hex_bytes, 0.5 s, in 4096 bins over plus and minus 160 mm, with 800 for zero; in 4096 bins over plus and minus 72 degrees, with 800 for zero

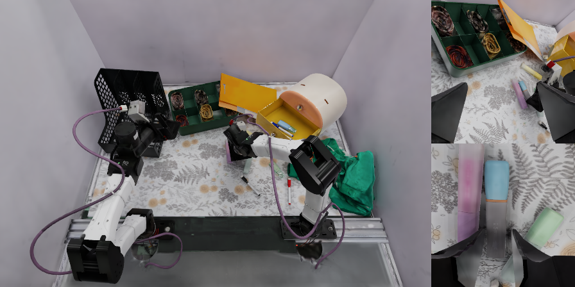R 81 930 497, -9 87 49, 98 0 19, 34. L -187 697 505, 39 18 90, 83 -49 -26, 90. Camera 955, -2 86 52, 100 2 0

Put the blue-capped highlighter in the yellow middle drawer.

8048017FD8008008009F8800800800800800800000
